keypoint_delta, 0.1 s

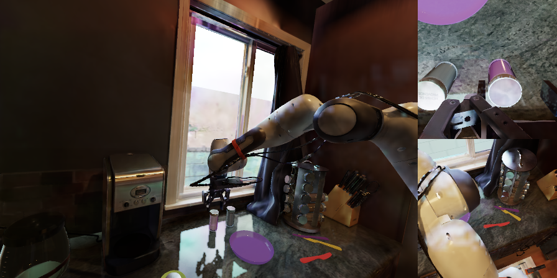R 65 414 767, 2 100 2, -91 3 -42, 68. Camera 528, 1 10 100, 100 -8 0

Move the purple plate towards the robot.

R509505442493491495564502526
